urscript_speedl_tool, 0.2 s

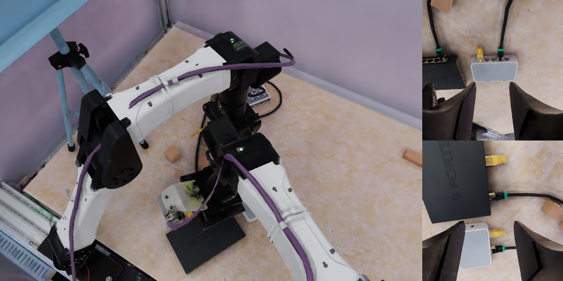R 8 656 208, -39 92 -6, -43 -12 89, 59. L 61 620 334, 2 100 3, 88 -3 48, 39. Camera 762, 0 88 48, 100 0 0

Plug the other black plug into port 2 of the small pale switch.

speedl(in_tool([0.001, 0.001, -0.003, 0.00, 0.00, 0.00]), a=5) # right
rq_move(80) # right
speedl(in_tool([0.001, -0.001, 0.002, 0.00, 0.00, 0.00]), a=5) # left
rq_move(138) # left
